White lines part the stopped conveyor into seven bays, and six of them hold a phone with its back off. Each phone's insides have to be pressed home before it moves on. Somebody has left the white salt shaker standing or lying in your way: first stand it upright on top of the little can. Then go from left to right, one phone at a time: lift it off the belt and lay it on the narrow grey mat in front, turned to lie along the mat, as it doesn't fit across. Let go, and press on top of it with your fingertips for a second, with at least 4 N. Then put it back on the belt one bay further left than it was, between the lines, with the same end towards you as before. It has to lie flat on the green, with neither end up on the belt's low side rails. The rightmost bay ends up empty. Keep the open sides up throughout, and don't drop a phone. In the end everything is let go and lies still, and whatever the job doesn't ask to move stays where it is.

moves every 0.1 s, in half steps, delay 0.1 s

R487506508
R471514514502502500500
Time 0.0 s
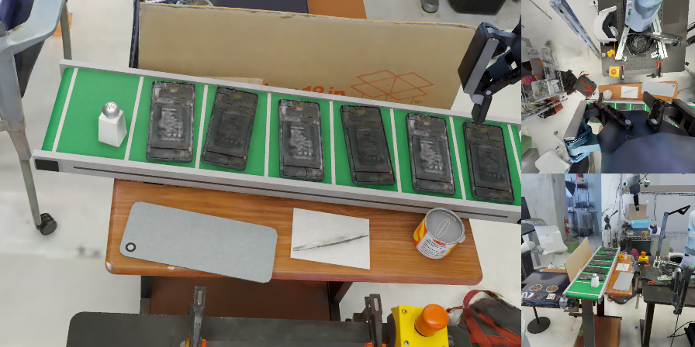C555 R578620351510597480401510501088e547544248

R432532534504504501500
R396550552506508501500
R370564566508510503500
R356574574508510503500
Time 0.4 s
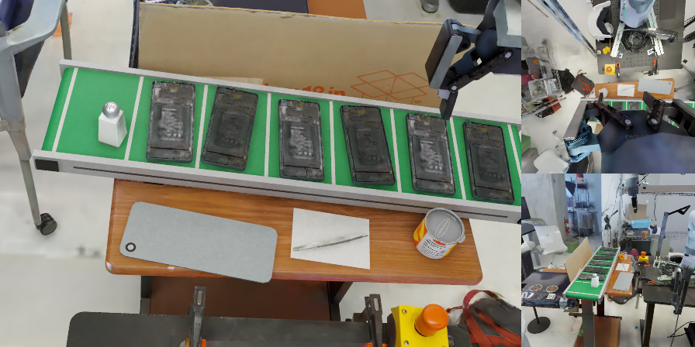C555 R569624355509598481400509503088e546544250

R354576576508510503500
R354576576508512503500
R354574578508512503500
R356574578508514503500
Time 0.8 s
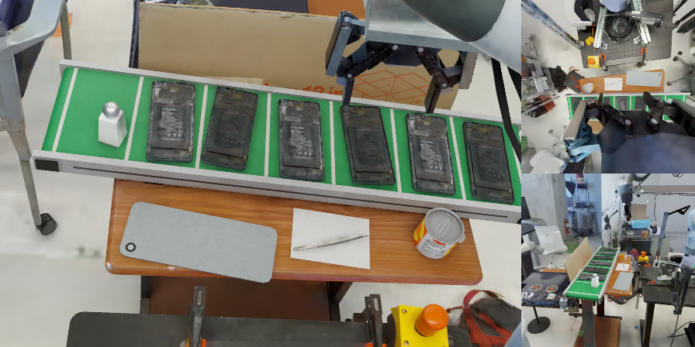C555 R546635365507599485401508507088e544544258

R355572580508514503500
R355570584508514503500
R352568588508512503500
R350570589508512503500
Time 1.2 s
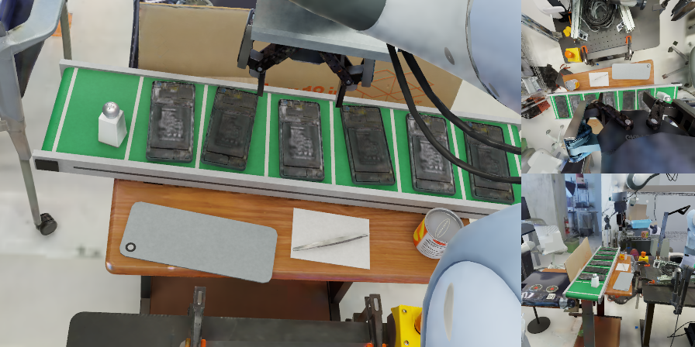C555 R521647376505599490401506513088e541546271

R350570591507512505500
R350572591507512505500
R349572593507514505500
R349572593508514503500
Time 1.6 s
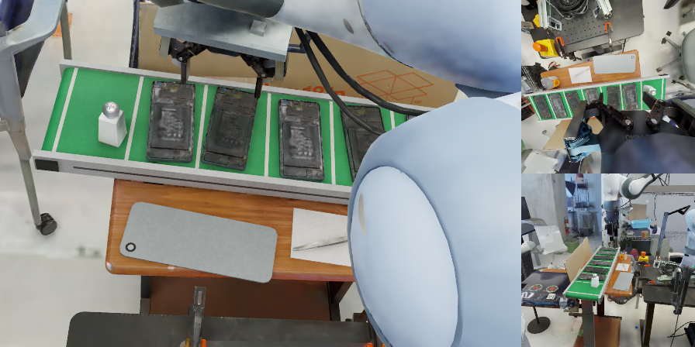C555 R498658387502600494402503517088e535551285

R349582595508512501500
R351592598508512501500
R368618590508510501500
R385638583506510501500
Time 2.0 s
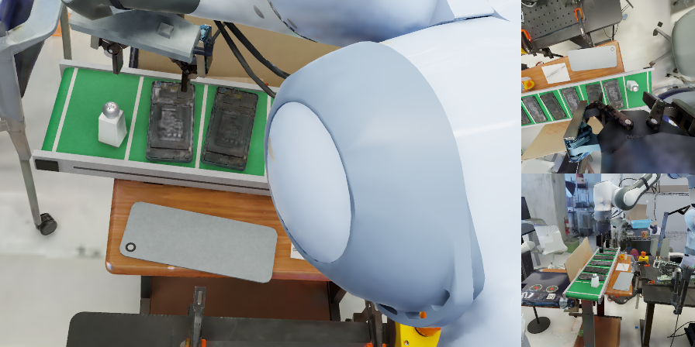C555 R479668396500600497402500522088e529558298

R425626565504508499500
R456604550504506499500
R482558538
R495522530
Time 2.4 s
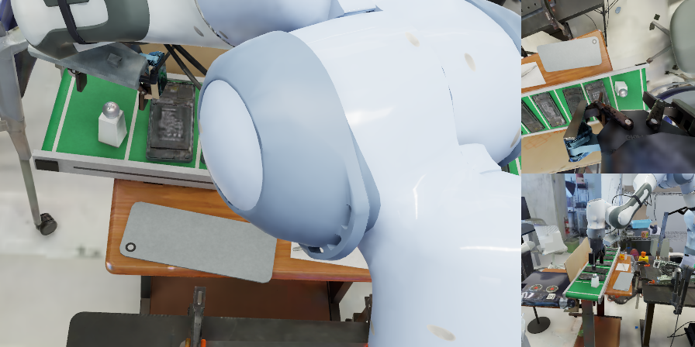C555 R467687402499600498403499525088e522569310

R500498524
R501490520
R499492516
R502496512
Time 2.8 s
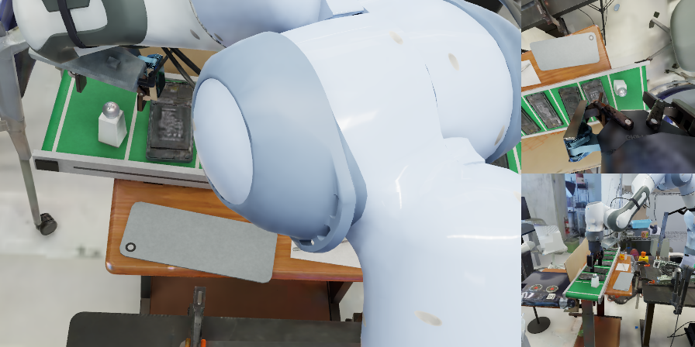C555 R466689404498600499403499525088e521571311

R503498509
R501500504
hold
hold
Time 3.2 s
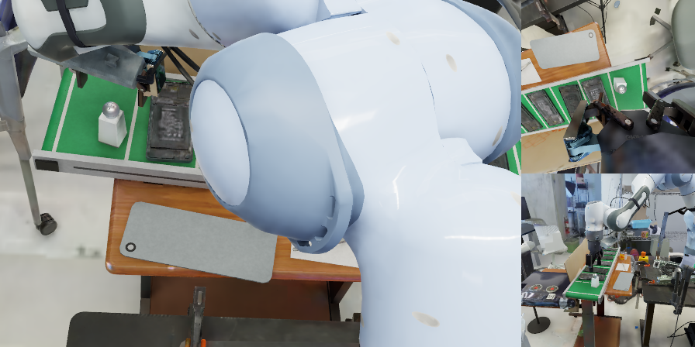C555 R466688405499600501403499526088e521571311

hold
hold
hold
hold
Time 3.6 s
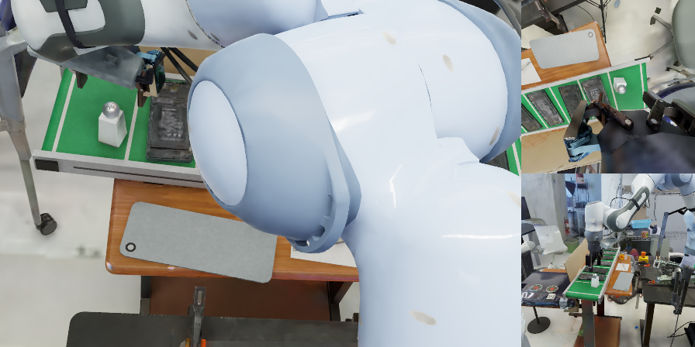C555 R466689405500600501403499526088e521572312

hold
R496512499498498500468
R492528501498496500468
R492552501498496500471
R493574503500498500480
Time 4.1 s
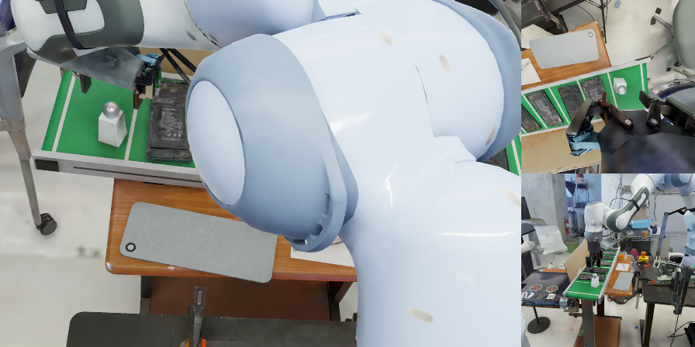C555 R466690405500600500403500526071e520573312

R493576505500498500490
R494572509
R492556511
R492542513506500503500
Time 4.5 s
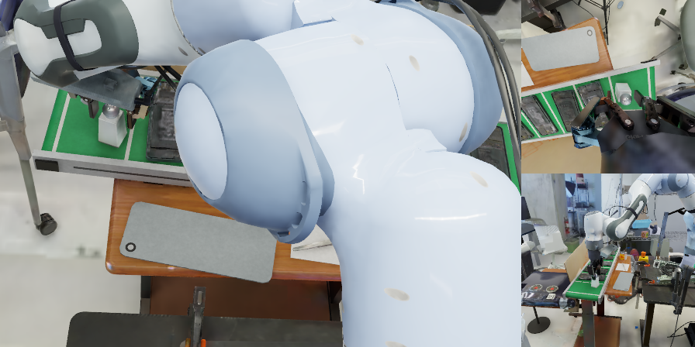C555 R466701404502600498403502525056e519577316

R492522513506500503500
R492510511506500503500
R494502509506500503500
R494500509506500503500
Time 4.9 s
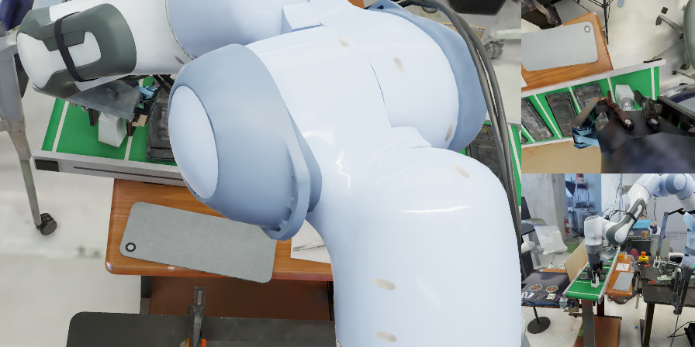C555 R466705404502600498403502524056e518580317

R494500509
R495500507
R497500506
hold
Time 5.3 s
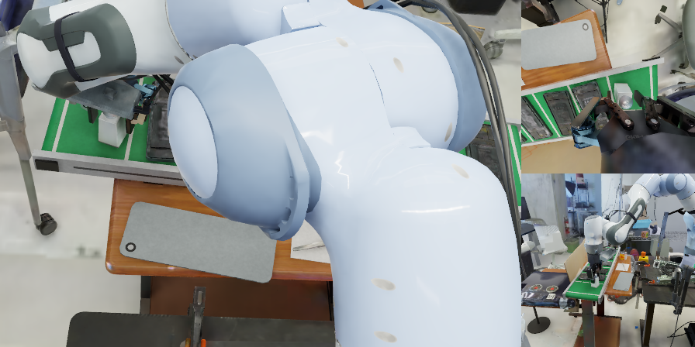C555 R465705406501600499403501524056e518580317

hold
R501502496
R501502494
R501500494
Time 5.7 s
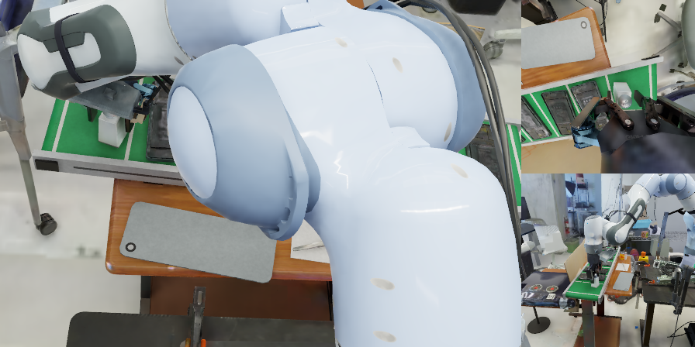C555 R465705406500600500403500525056e518580317

R503500496
hold
hold
R502496498
R500496498
R500496498
R500496498
R500496498
R500496498
R500496498
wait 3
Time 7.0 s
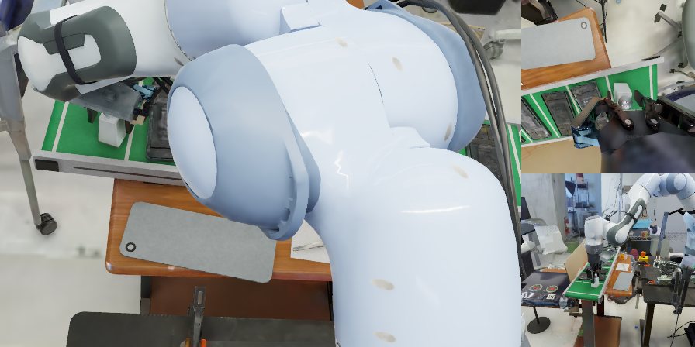C555 R465705406500600500403500525056e518580317

hold
hold
hold
hold
R500500500500500500460
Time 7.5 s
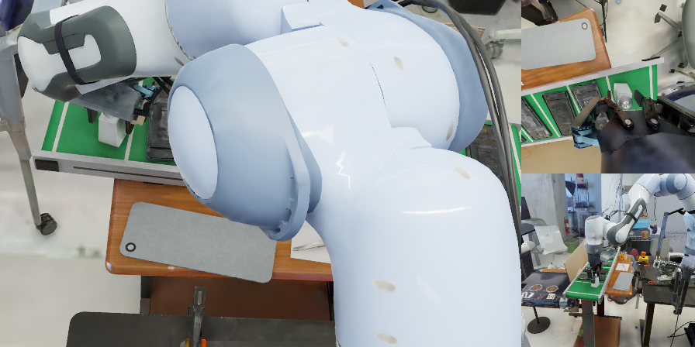C555 R465705405500600500403500524056e518580317

R500500500500500500460
R500500500500500500462
R500500500500500500472
R500500500500500500481
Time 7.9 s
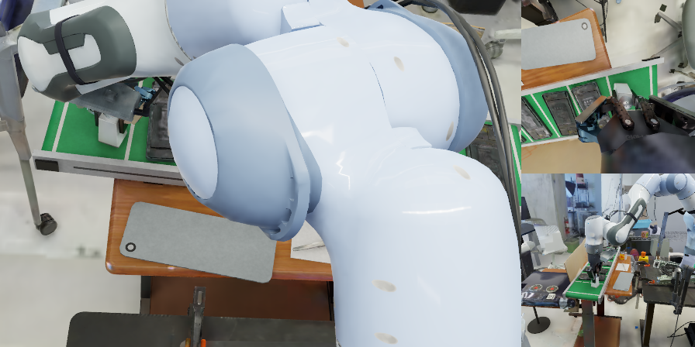C555 R465705405500600500403500524033e518580317

R500500500500500500485
R500500500500500500485
R500498500500500500485
R500482500
R500466500
R511434498
R522408491
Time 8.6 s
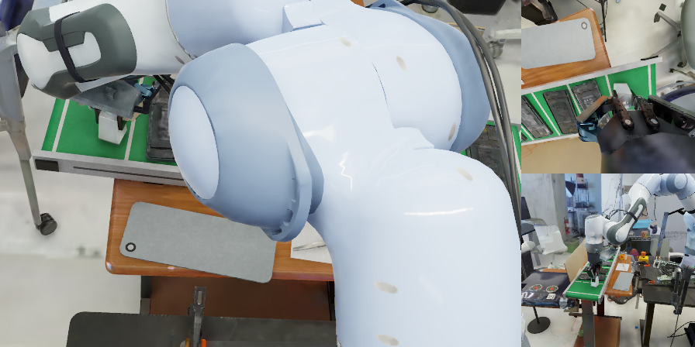C555 R465703406500600501403500524031e518578316

R564416478496502499490
R603434466494504499490
R645464454494506501490
R669486446494506501490
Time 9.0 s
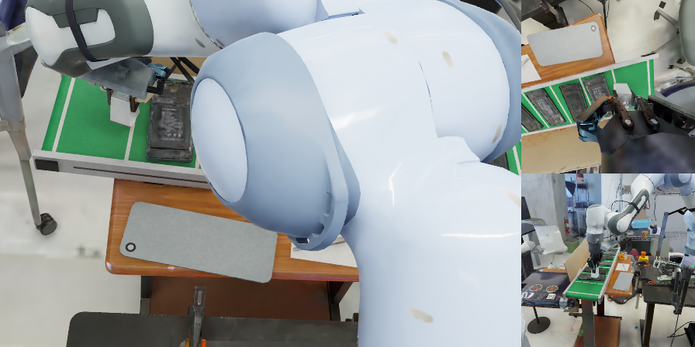C555 R473692406501600503404500527031e523571311

R677496443495504503490
R675498443497504506490
R671496442497504506490
R667492446499504506490
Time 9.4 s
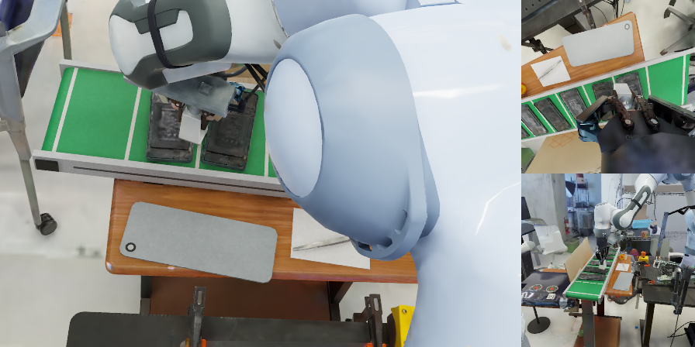C555 R500692400503600500405502531031e532563305

R664490447501504506490
R662490449501502506490
R662490451501502506490
R661492455501502504490
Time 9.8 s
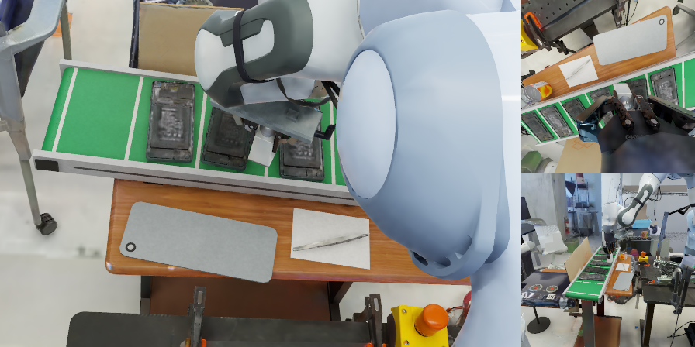C555 R527692392502600499406502535031e540557298

R661492457503504505490
R661492459503504505490
R660494461503504505490
R662492463503504505490
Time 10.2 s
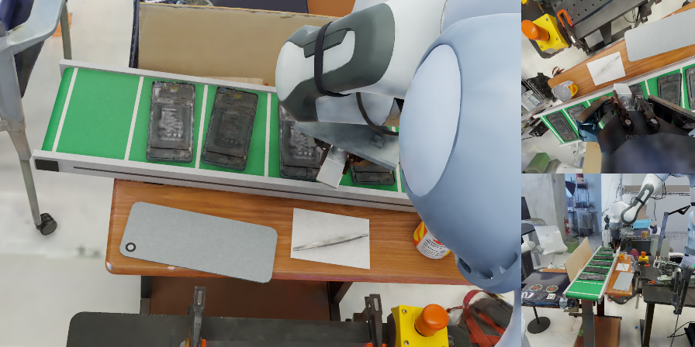C555 R553691385502600499408502538031e547554293

R662494465503502505490
R663494468503502505490
R657496471503502505490
R652496474503502505490
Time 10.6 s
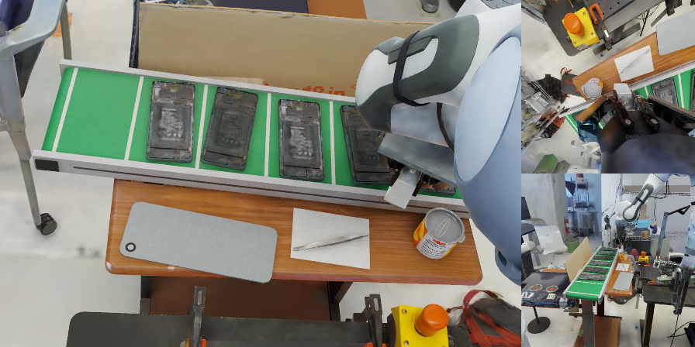C555 R579691378502600499409502541031e553553290

R618508485
R588520496504500503490
R547520512
R521520522
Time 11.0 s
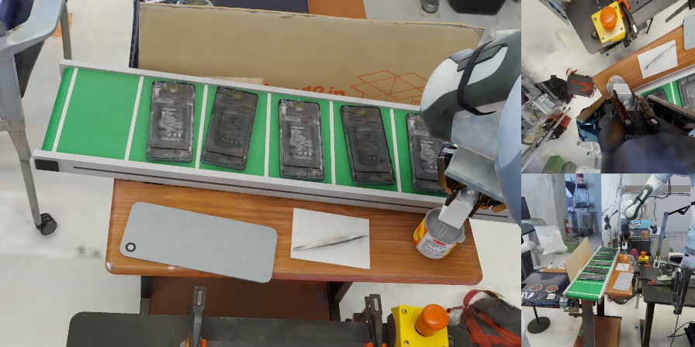C555 R597691372501600499410502544031e557553289

R508516526
R506510525
R506508525
R506508523
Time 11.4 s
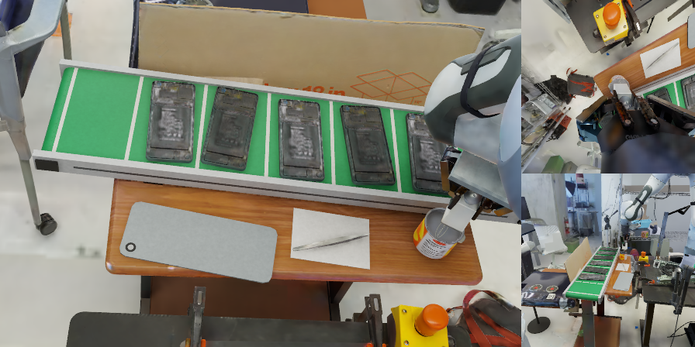C555 R598693373501600500410501544031e558553290

R505506517
R505506509
R502502502
hold
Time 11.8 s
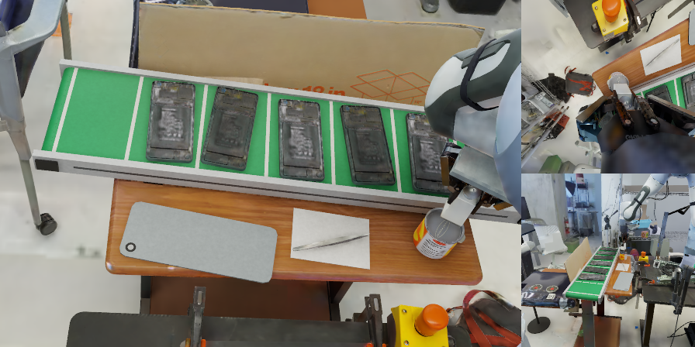C555 R599694375500600500409500543031e559555292

R500496498
R501496496
R501496496
R501496496
R499496496
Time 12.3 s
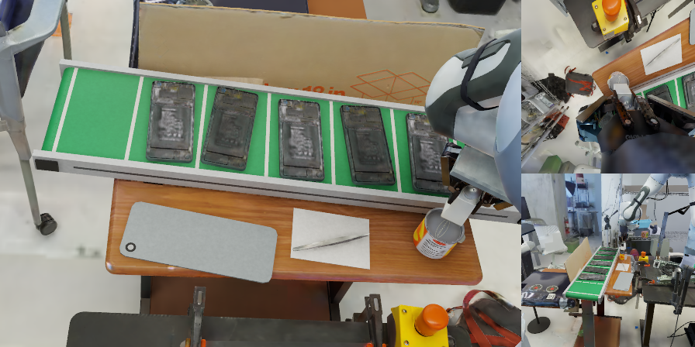C555 R599694376500600500410500543031e559555293

R498496498
R498496498
R498496498
R498496498
R498496498
R498496498
R499498496
R499498496
R499500496
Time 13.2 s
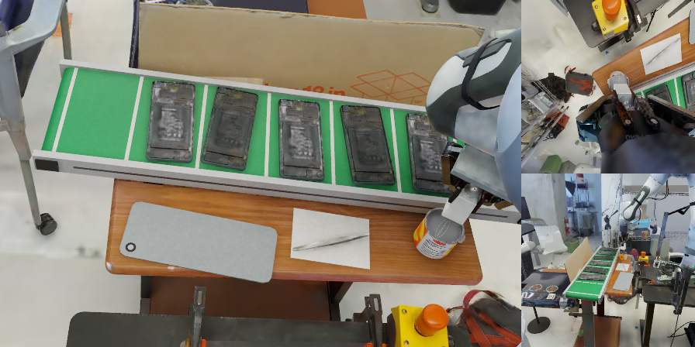C555 R599693376500600501410500543031e559555292

R497500495
R499502496
R499500496
hold
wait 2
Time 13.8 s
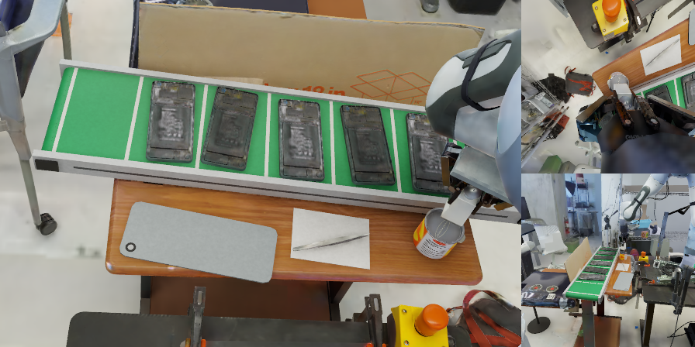C555 R599694375500600500410500543031e559555292

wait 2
R498514498
R495526495
R496538497
R498548502
R501542506
R502536511
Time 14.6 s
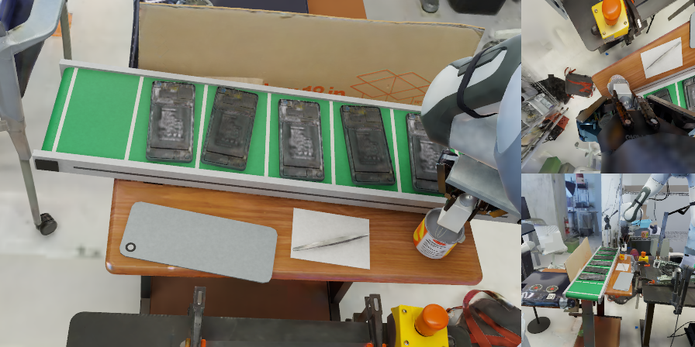C555 R598696373500600500409500542031e559555293

R504526511
R506520513
R506516513
R506516513
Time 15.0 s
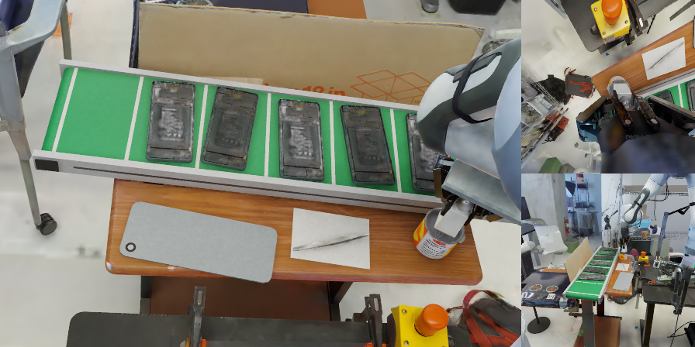C555 R598698373500600500409500542031e559556294

R504516511
R504512511
R503508509
R503502509
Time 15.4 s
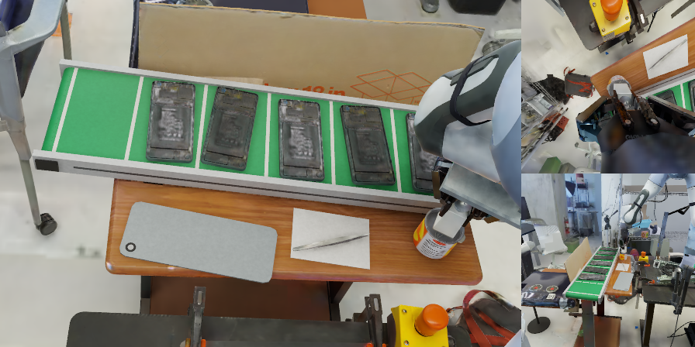C555 R598700374500600500410500543031e560557295

R501504504
R502506502
R500512498
R498514498
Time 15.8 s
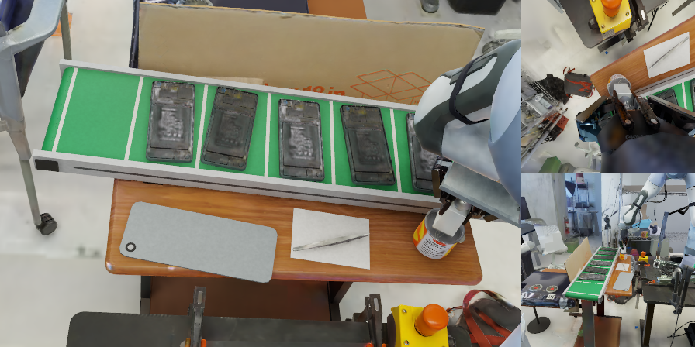C555 R599701375500600500410500543031e560557297

R498512498
R498506498
hold
hold
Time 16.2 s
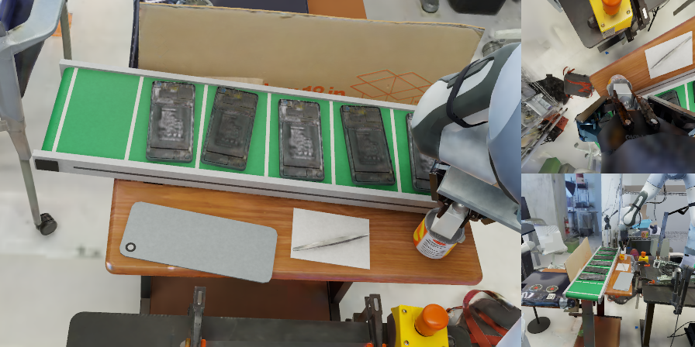C555 R599703375500600500410500543031e561558298

hold
R498498498500500500540
R498498498500500500540
R498498498500500500540
